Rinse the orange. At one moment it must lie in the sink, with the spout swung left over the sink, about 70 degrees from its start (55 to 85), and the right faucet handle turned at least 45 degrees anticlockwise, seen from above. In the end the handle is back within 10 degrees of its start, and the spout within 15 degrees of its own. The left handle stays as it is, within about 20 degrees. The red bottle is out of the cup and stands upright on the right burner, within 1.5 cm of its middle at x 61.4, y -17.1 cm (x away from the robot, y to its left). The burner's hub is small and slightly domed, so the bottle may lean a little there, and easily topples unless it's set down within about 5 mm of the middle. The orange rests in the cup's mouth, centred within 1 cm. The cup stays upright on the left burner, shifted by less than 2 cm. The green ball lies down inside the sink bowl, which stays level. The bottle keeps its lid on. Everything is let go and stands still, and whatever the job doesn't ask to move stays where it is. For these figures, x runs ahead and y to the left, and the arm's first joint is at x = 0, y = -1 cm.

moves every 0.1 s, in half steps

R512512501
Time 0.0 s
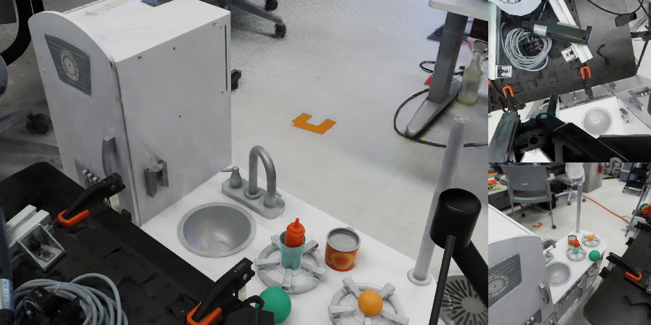C537 R442537387484599494442495581088e393469288

R524526504500498498500
R554554508502496496500
R579578512502494494500
R607608515504492494500
R627628516502492494500
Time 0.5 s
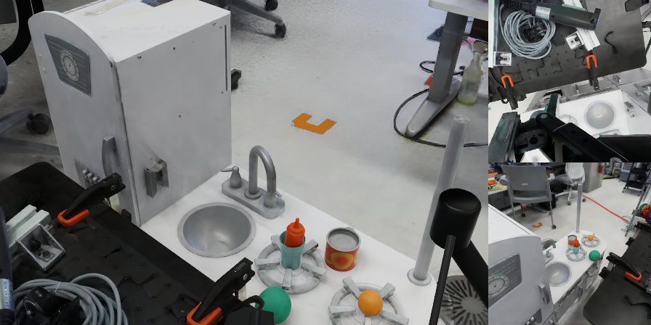C537 R452549389487599496440496580088e396466292

R637640515502490494500
R641644517502490494500
R641644517502488494500
R643644520502488494500
R643644520503488492500
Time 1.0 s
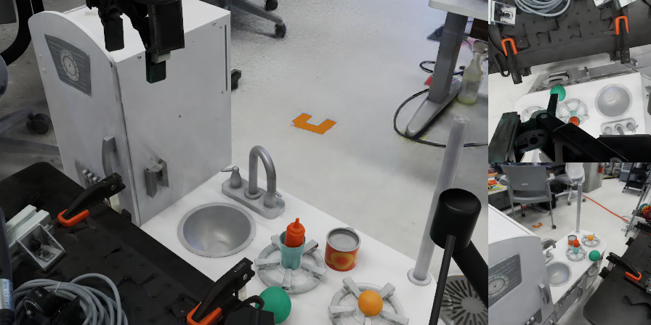C537 R475574392492600499436496577088e410458310

R645646522503488492500
R645646522503488492500
R649644524502488494500
R652646526502488494500
R656648529500488494500
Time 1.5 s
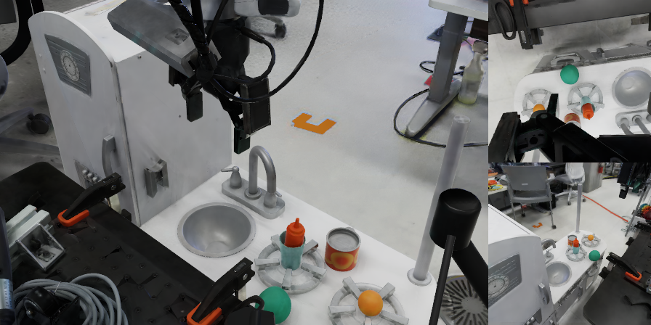C537 R498599394497600502432497573088e435458333

R658650529503488492500
R658654531503488492500
R658654533505488492500
R656656533507490493500
R656654535507490493500
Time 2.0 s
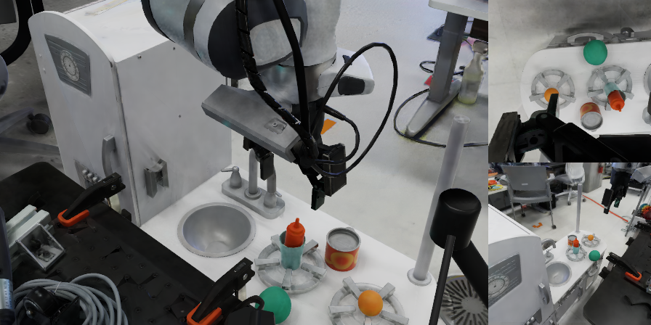C537 R523625397502600502428500569088e461473353

R656656537509490493500
R649658540508492495500
R645662542510492495500
R633670541508494495500
R623678540508494495500
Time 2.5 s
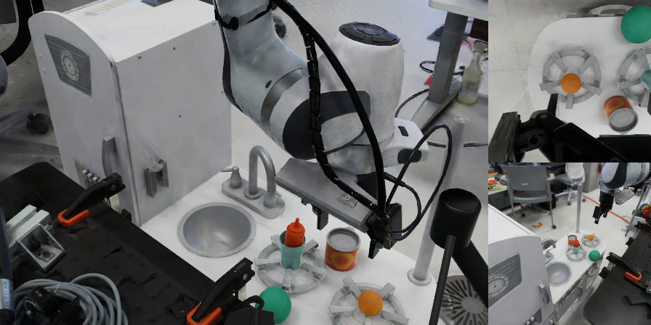C537 R545652400504600504425500566088e482498361

R601670538508494495500
R585658537508496495500
R566622531506496495500
R554590526506498495500
R542550523506498496500
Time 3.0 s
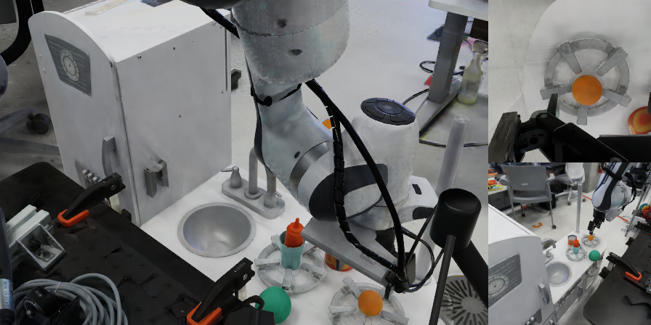C537 R554677403505600506424500565088e491522364

R535522519506498496500
R529506514504498496500
R523498510
R517498507
R515498507
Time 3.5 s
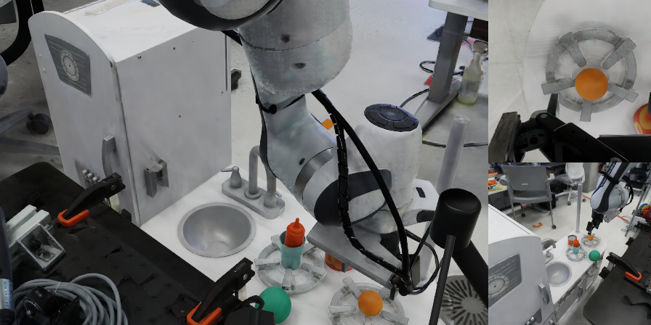C537 R557679405506600507424500565087e491526364

R512500505
R508502503
hold
hold
hold
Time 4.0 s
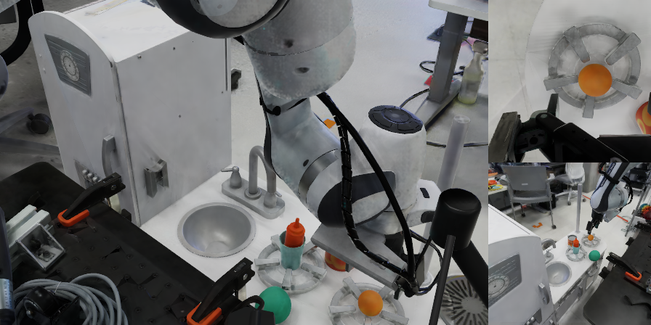C537 R559679405507599508423500564087e492527363

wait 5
R500516500
R500532500
R502560502
R506584504
R507584507
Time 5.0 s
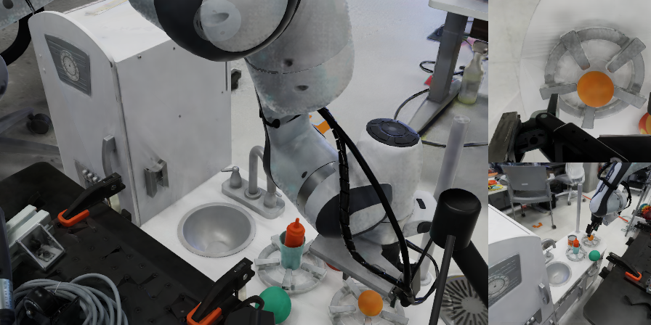C537 R558686405506600507423500564087e492532364

R511574509
R511548509
R511526509
R511510509502502498460
R507502507500502500460
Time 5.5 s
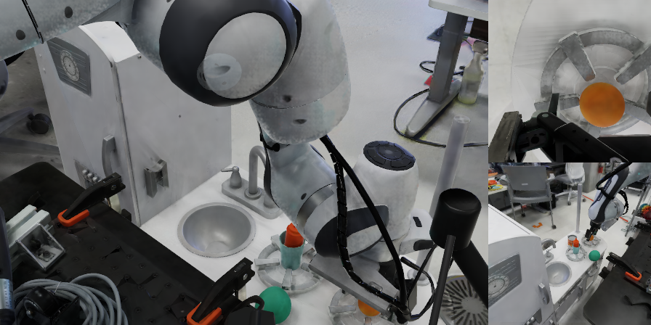C537 R559693406506599508423500564081e492541364

R506500504500502500460
R502502502500502500460
R498502500500502502460
R496502500500502502460
R496502500500502502460
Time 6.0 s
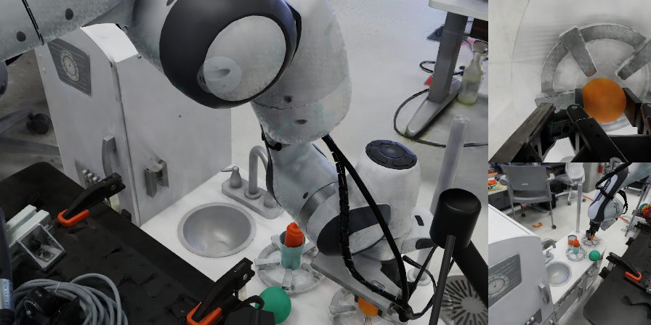C537 R559693406506599508424500564042e492542364

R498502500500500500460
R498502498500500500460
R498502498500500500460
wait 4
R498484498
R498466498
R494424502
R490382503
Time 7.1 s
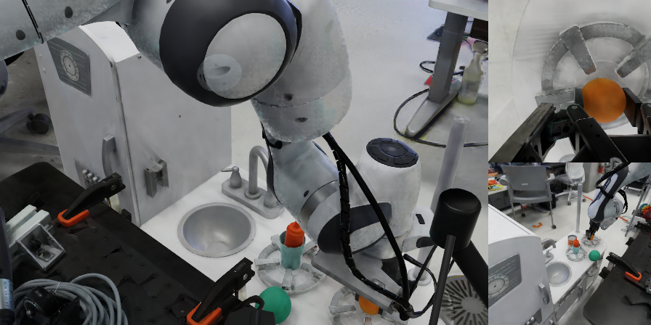C537 R560691407507599508424500565042e492539364

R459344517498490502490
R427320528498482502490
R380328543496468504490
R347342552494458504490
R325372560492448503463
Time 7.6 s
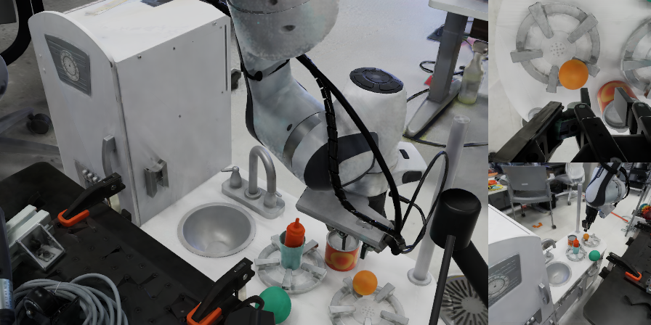C537 R549668418504599511416498555027e488518367

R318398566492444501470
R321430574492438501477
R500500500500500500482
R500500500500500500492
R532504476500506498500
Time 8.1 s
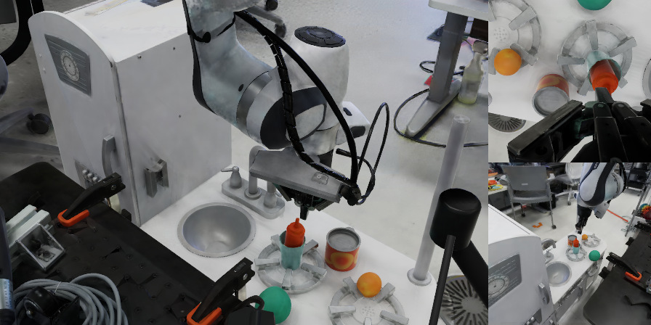C537 R531661429501600510409497541000e481508371

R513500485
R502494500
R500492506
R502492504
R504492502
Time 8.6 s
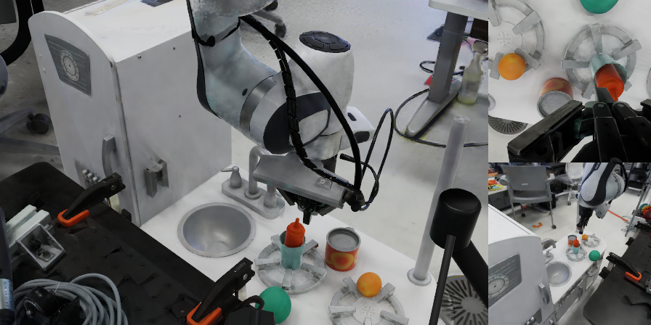C537 R532662428500600510409496541000e481509371

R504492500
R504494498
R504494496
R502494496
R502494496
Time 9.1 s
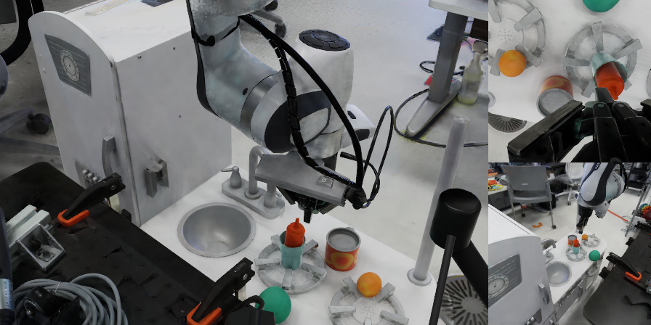C537 R532662428501600510408497540000e481509371

R502496496
R500496498
hold
R496500498
R496500498
R496500496
R496500496
R496500498
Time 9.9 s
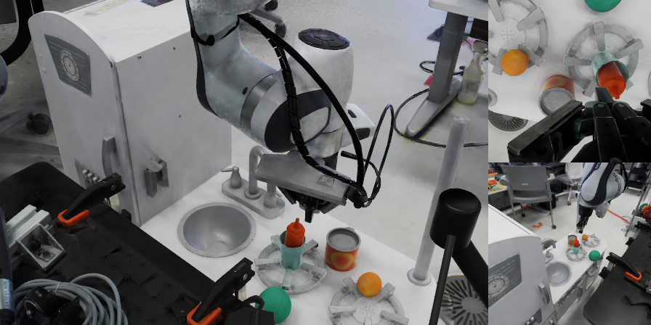C537 R532661428502600510408498539000e481508371

hold
hold
hold
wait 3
R514508495500500502540
R529514488498500500540
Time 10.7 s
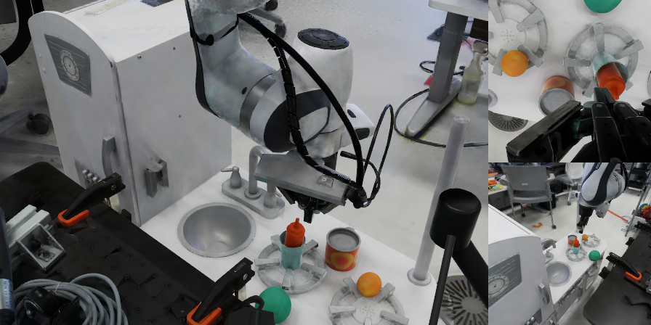C537 R532661427502600510408498540007e481508370

R562530475496500500540
R593546463496500500540
R626568454494498502540
R647590446494498504540
R636616457494496504532
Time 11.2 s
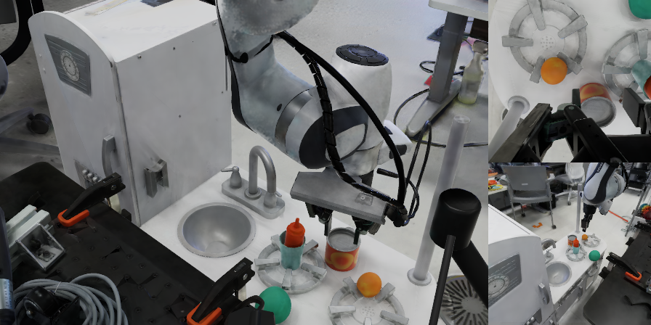C537 R548666418503600506409501541052e486516368

R615636471496496502523
R575644494498496502514
R543642510500496502505
R525618518
R519594518
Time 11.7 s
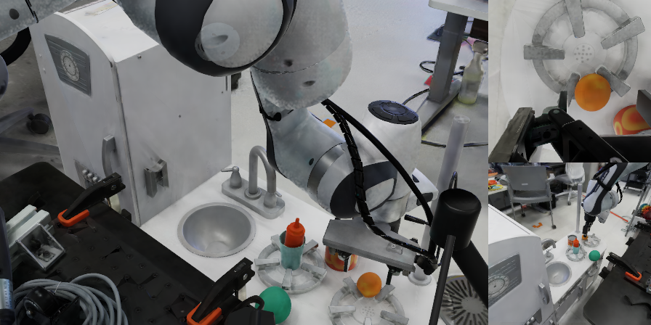C537 R558685415504600505408501540071e491536366

R517562515
R515538513
R513524509
R509518507
R511514509
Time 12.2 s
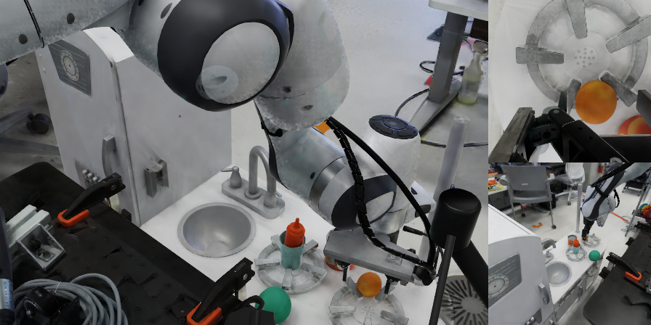C537 R559691415502600504408500539071e491544366

R515506509
R515498509
R514494505
R508494503
R502494500
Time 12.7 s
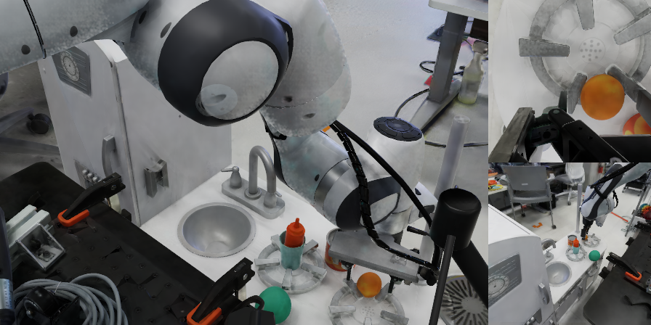C537 R561692417503600505408500539071e491547366

hold
R494498500
R494500500
R496500498
R496500498
R496500498
R496500498
R496500498
R496498498
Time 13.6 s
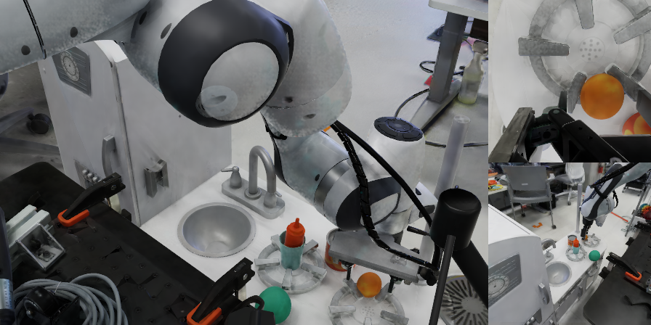C537 R561692417502600505408500539071e491547365

hold
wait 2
R500496500
R500496500
R500496500498500500460
R500496500498500500460
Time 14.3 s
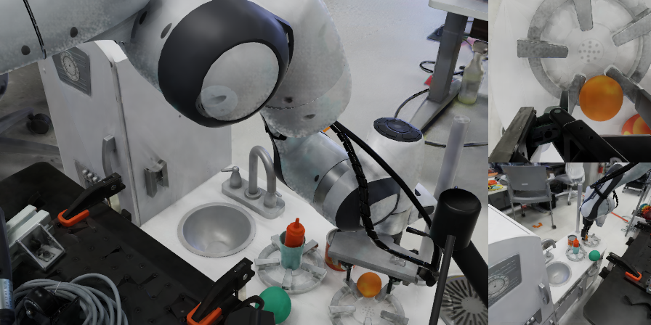C537 R560692417502600505408500539064e491547365

R500496500498500500460
R500496498498502500460
R500496498498502500460
R500498496498502500460
R500500496498502500460
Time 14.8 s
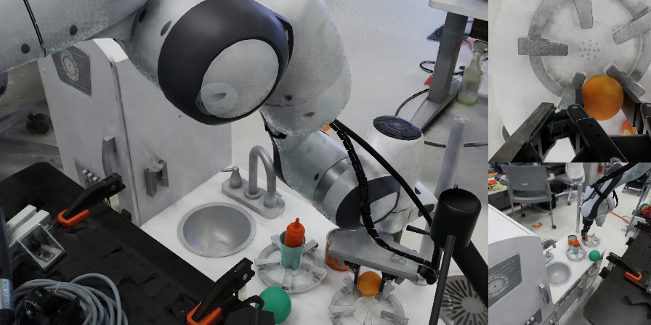C537 R561692417502600505408500538042e491546366

R500500498500502500460
hold
hold
hold
hold
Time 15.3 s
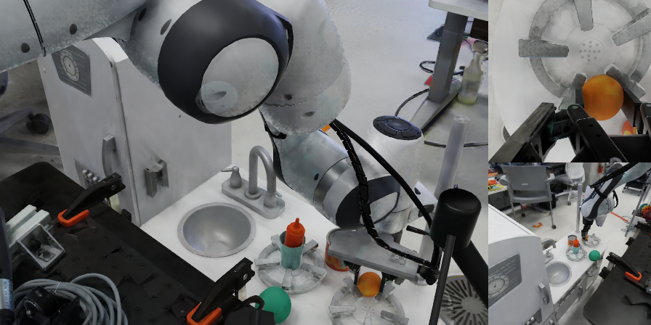C537 R561692417502600505408500539042e491545366

R500482500
R498464500
R496424500
R494390498
R464356499502496500490
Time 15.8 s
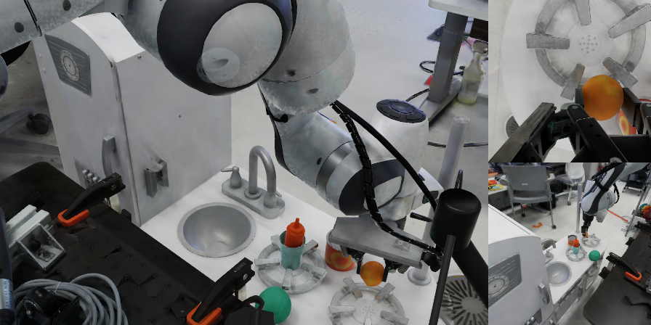C537 R561683417503600505408501539042e490537366

R432336501502492500490
R383346509504486500490
R346360518504482500490
R320394538504474500490
R311420553504468498490
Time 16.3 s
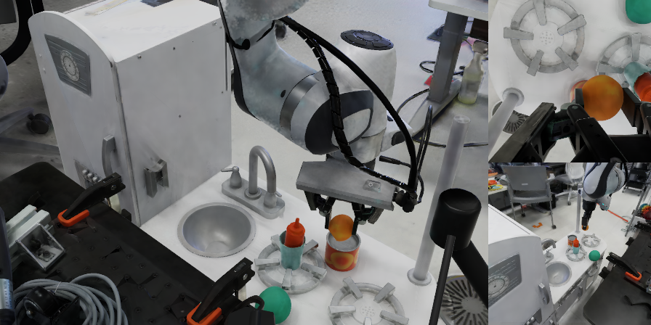C537 R541659422501600505405499530042e484509367

R319454578502462498490
R332478597502458498490
R346498614502456498490
R358510623502456498490
R373540626502460498490
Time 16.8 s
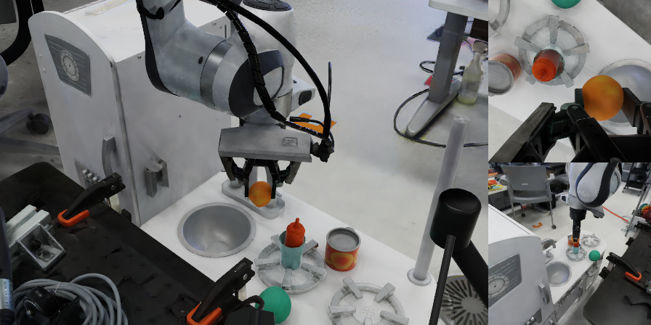C537 R508655439498600503400498505042e471502377

R384566625502464498490
R410614615502474498490
R433654609504482498490
R464684593504490498490
R487702581506496496490
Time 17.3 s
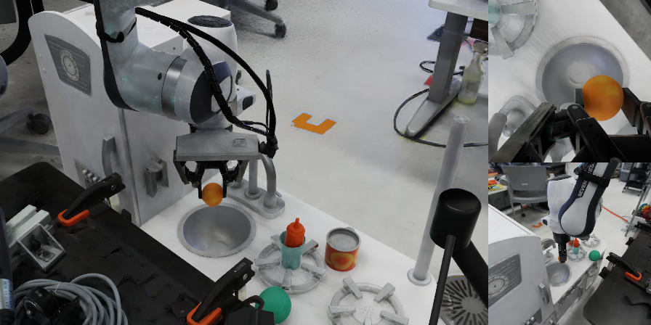C537 R488672453496600501400496491042e464516388

R509702567506498496490
R519696558508498495490
R524670550508498495490
R524646546510498495490
R523614542510498495490
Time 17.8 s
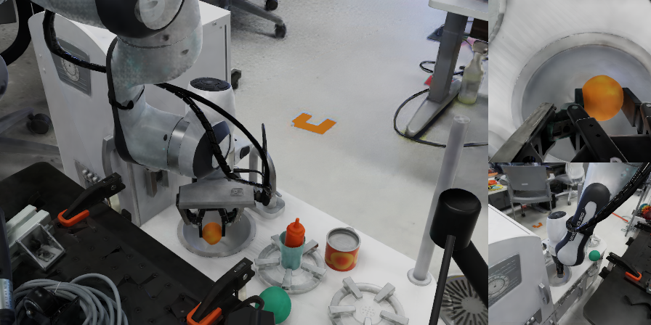C537 R487700456497600500400497491042e464543392

R519590540508498497490
R517562535508498497490
R514542531506496496490
R510528527506496498490
R508520523504496498490
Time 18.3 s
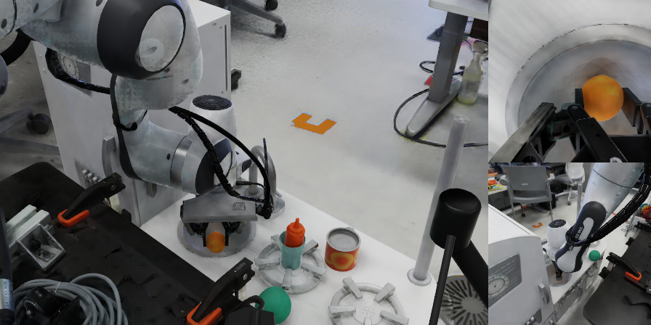C537 R489707458498600502400498492042e463553392

R508518521
R507518519
R507516519
R507510519
R507502517
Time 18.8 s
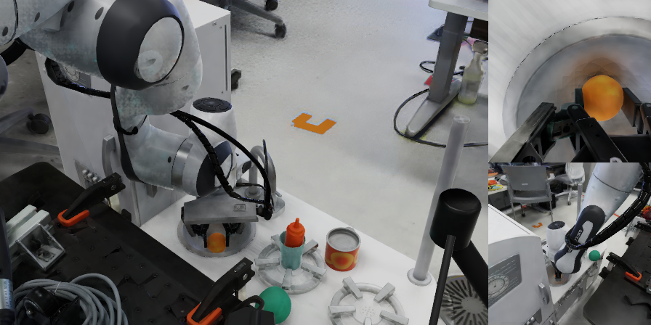C537 R489709460498600503400498491042e462555391

R505502510
R504502506
R502502504
hold
hold
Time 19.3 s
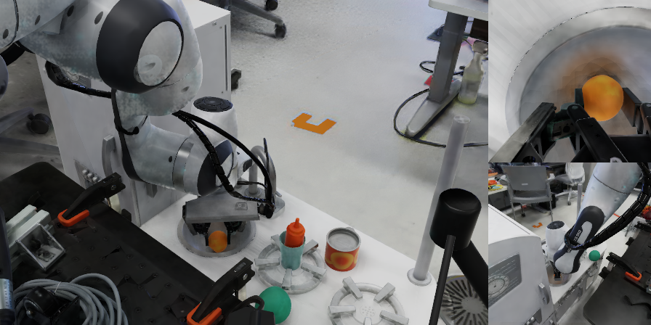C537 R490709461498600503400499490042e462556391

hold
hold
R500502500502500500514
R500502500502500500511
R500502500502500500511
R500500500502500500505
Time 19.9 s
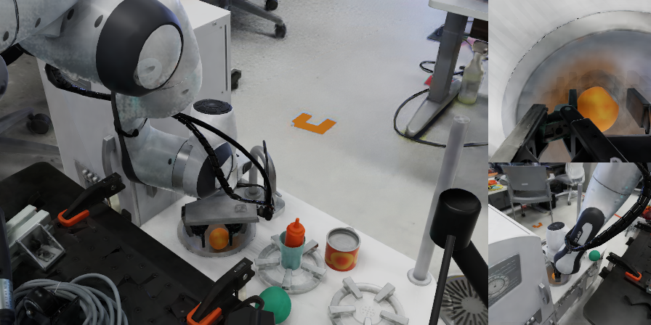C537 R489711460498600503401498490053e462557391

R502494504
R505490506
R505490506
R504490502
R500492500
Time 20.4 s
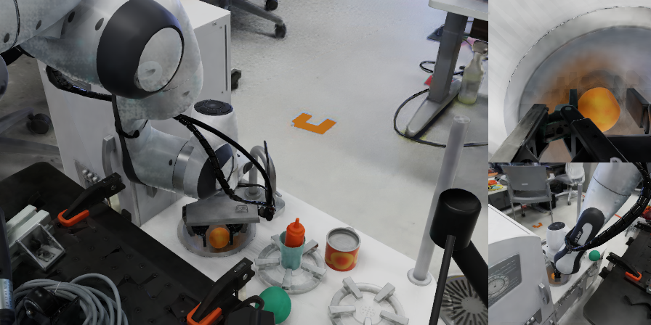C537 R490711461498600505400499490052e462557391

R498494498
R496494498
R496476496
R498460494
R497420490
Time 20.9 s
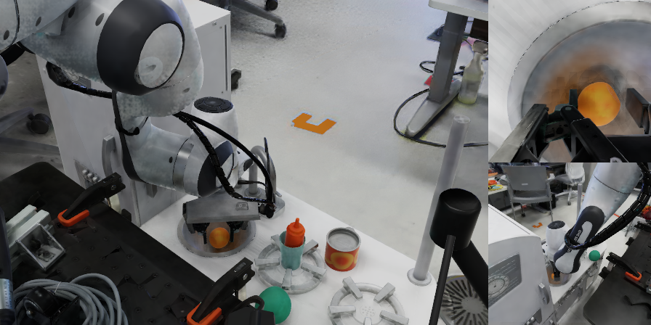C537 R490708462499600506401499490052e463554391

R495386484
R504346472
R511318463494502502500
R532306450494502502500
R547304442494502504500
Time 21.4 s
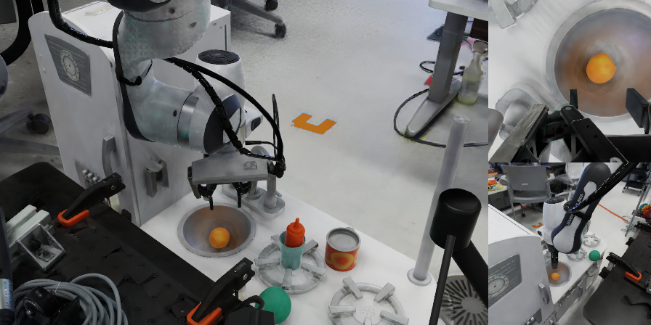C537 R495683464500600508401501489052e467532390

R569334441502494504500
R586364449509488507500
R601412466521480508500
R608448483529474510500
R584488507527476508500
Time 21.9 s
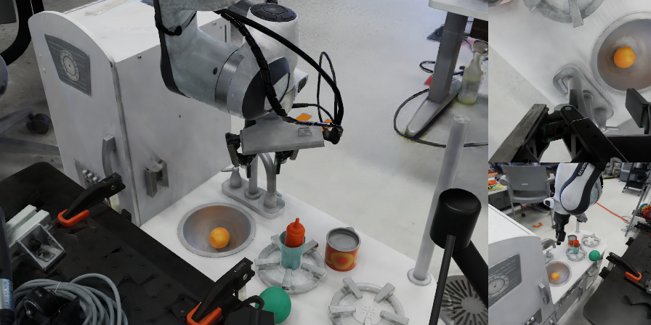C537 R515660459496598519402500479052e479516377

R558514529525482508500
R515544557518490505500
R484564577510494503500
R470568576
R470564568
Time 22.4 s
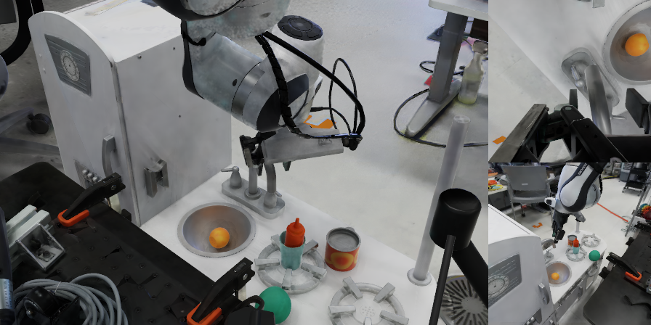C537 R517664466491596527404499472052e485524372

R478548544500508500500
R486534523500516502500
R479524506498532504500
R468518497498542506500
R450516496497554508500
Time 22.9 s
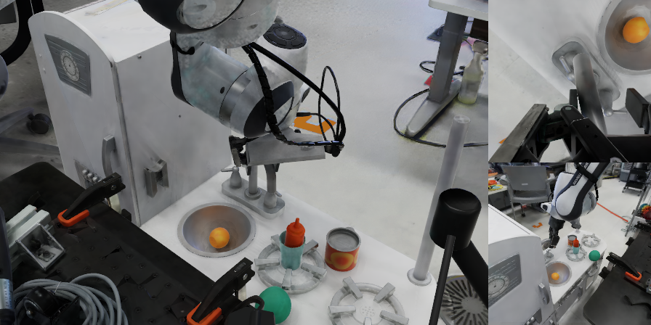C537 R512668470492595529402497482052e482528377

R432512497495558510500
R428506502495562510500
R429498510495564510500
R441494515495562510500
R450492518495558508500
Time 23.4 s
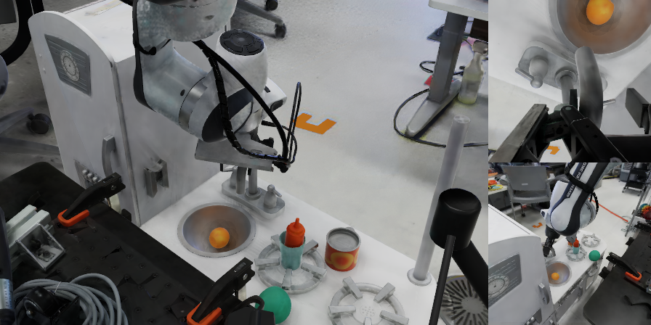C537 R499670474496595532402490516052e474526384

R469492514496546506500
R481494509498538504500
R494494500498526502500
R501496492496518502500
R496488476496510500500
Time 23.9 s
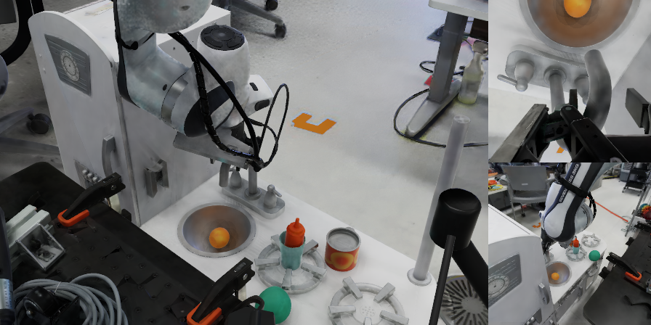C537 R495669477498595533405488530052e469524388

R487476463496506500500
R477460442494500498500
R470446423494492498500
R500448422492480495500
R530454426491470493500
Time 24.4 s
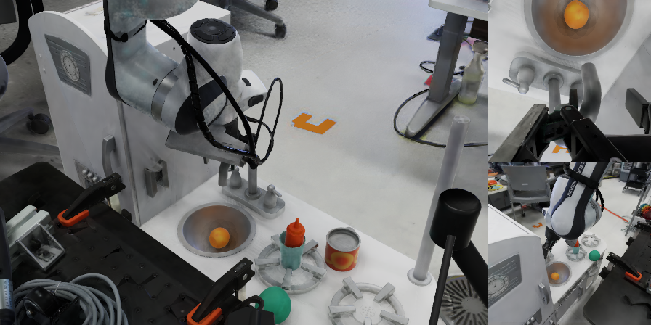C537 R493664471499595532403491524052e470518385

R585470441489454491500
R622488452487442491500
R637512471483440487500
R639532491483440485500
R606580525482450478500
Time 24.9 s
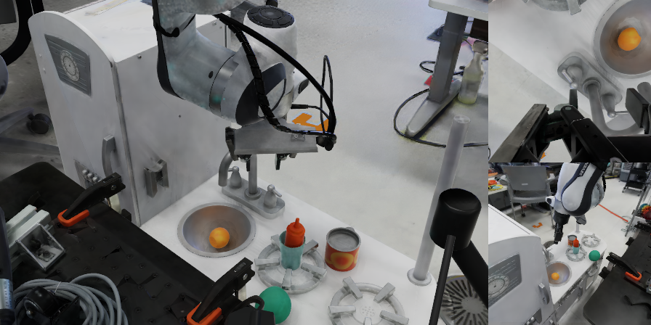C537 R515660462499597524401501490052e479517378

R572622554480460474500
R539650559484474479500
R521660558487482483500
R516634545493490489500
R524606532495496494500
